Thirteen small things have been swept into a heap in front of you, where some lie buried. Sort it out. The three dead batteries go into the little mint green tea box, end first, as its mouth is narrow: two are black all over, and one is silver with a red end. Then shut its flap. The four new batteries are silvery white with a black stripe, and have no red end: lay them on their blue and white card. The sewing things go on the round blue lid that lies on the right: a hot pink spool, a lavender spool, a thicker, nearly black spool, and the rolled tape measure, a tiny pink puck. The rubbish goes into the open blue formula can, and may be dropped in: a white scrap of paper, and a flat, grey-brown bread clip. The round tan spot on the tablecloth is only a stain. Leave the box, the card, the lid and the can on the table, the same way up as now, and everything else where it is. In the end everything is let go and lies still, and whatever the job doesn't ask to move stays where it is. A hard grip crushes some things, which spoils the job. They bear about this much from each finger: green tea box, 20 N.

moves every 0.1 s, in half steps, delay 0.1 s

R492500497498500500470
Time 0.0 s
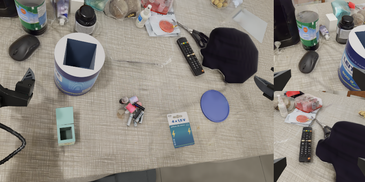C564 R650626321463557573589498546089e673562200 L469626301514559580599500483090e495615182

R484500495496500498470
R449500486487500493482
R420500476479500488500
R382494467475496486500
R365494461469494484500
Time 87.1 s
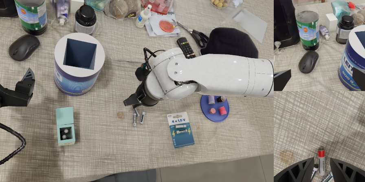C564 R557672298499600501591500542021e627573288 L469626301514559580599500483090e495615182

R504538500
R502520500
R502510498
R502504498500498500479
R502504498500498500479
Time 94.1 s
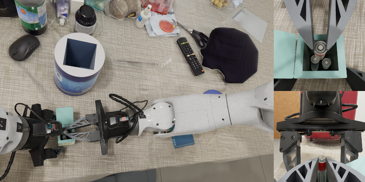C564 R502658271402512482481500598009e620591281 L499672270552585510518500402071e451593189

R506506496 L504504500
R504508498
R502512500 L500500504
R502516498 L500502502
R504518498
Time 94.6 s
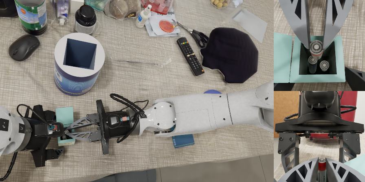C564 R502658271403512482481500598009e620590281 L500672269553585509518500402071e451593189

R500500500500500500491
R500500500
hold
hold
hold
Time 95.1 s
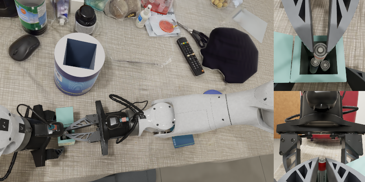C564 R502658271402512481481500598009e620591281 L500673269552585509518500402071e451593189

R502498500
R502494500
R502494500
R502496498
R504498494
R509498493
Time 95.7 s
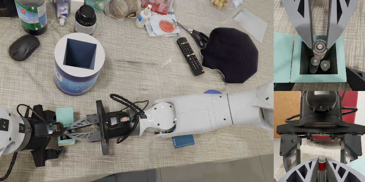C564 R503657271403513482482500598009e620590282 L500673269552585509518500402071e451593189

R509500493
R504500494
R502498496
R502502496
R502508496
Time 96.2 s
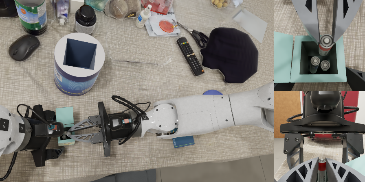C564 R504657270403513482482500598009e621590281 L500673269552585509518500402071e451593189

R500512498
R498510496
R498510496e501516490
R500510496e501516488
R500510502
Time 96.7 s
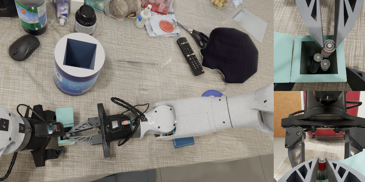C564 R504660269403513481481500598009e621592280 L500673269552585509518500402071e451593189

R500508504
R498504500500500502514
R498498498500500502508
R498498498500500502505
hold
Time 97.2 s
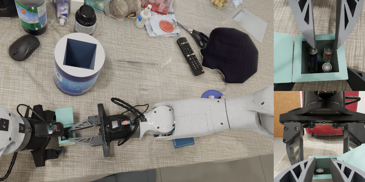C564 R504662270402512482482500598018e621593279 L500673269552585509518500402071e451593189

hold
hold
hold
R506496506 L500500500500500500475
R515494513 L500500500500500500475
R530494532500500498489 L500500500500500500487
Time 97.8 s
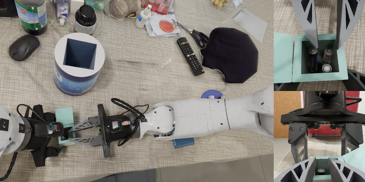C564 R505662270402512481481500598017e621593279 L500673269552585509518500402055e451593189

R538496547500500498489
R525504560
R509512567
R477510558502500498500
R456510549
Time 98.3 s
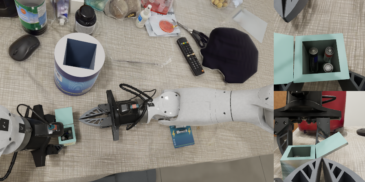C564 R510663282403513481481501598002e622591280 L500673269552585509518500402049e451593189

R450486518500500498500e476508500
R458464497e500492506
R482446473
R503448460500500498500
R514470445
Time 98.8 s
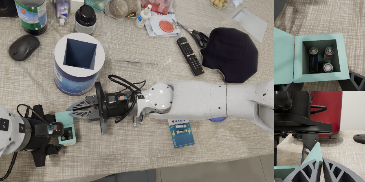C564 R501656283403515482482500598002e619591282 L500673269552585509518500402049e451593189

R515484435
R515514435
R513532441500498498500
R509536459
R504530474
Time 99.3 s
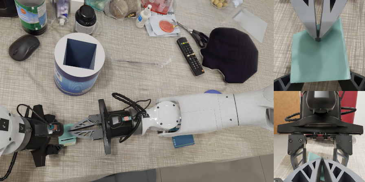C564 R504657270403517482481500598002e624590281 L500673269552585509518500402049e451593189

R503524490
R502520496
R502512498
R502508496
R502504496
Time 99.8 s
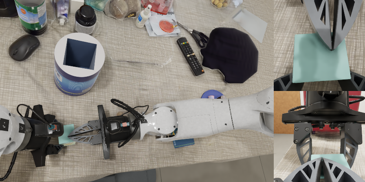C564 R504661268403516482482500598002e623592279 L500673269552585509518500402049e451593189

R502504496
R502504496
R502504496
R500502496
R500502496
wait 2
R504490498500498496500 L500500500500500500523
R506480500 L500500500500500500523
R525472512503488484500 L500500500500500500514
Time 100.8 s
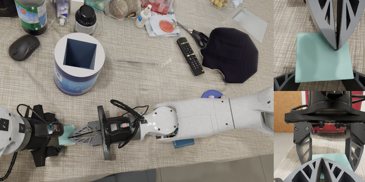C564 R505661267404518481480500598002e623590280 L500673269552585509518500402064e451593189

R542470521506478472500
R563474539515466463519 L498496498
R577488538522456454519 L496494498
R582492549530456452512 L482472497
R581492544532454454500 L468450494
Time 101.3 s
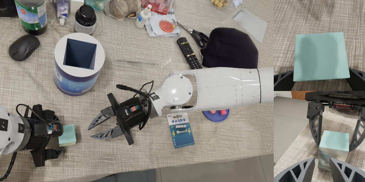C564 R521659273425552459453501588020e626571289 L500671269553584510518500402071e451592188

R583494541536452455500 L458440493
R581494542541452457500 L457440489
R583502539545452461500 L467454489
R581508536547452466500 L477470492
R584518535549452470500 L490486493e486474501
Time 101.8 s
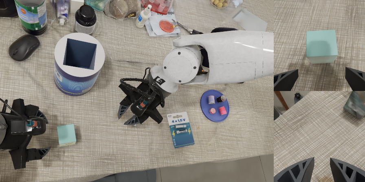C564 R544660284472589463420500560021e618549293 L491658268553585510518500402071e447585185

R582524534548450474500 L496496498e484476505
R572524528544458479500 L498500496
R561520521539464487500e486478497 L500500496
R537512509523476494500e496490498
R516504499508490497500
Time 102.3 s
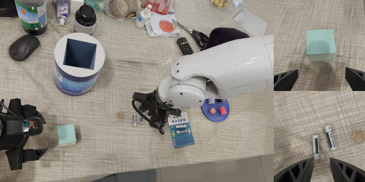C564 R564666292500600496404501527021e612539293 L490657268552585510518500402071e445582186

hold
R494498500 Le494490504
R494498500 Le494490504
R494498500
R494498500
